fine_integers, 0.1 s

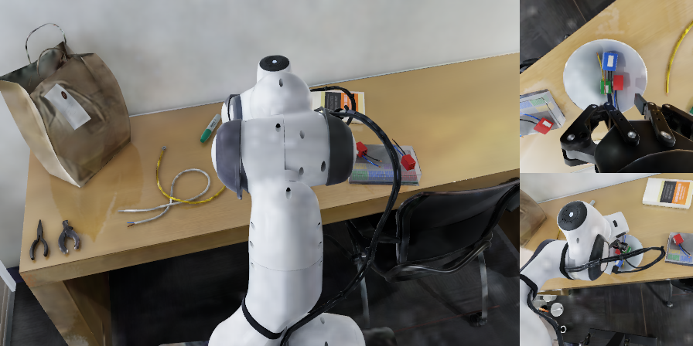R 659 -73 112, 15 -7 -99, 40 92 -1, 48. Camera -342 69 1101, 68 -6 -73, -10 -100 -1
65908,-7340,11214,6049,29136,-592,4821

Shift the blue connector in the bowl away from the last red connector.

65592,-7369,11158,6146,29248,-580,4782
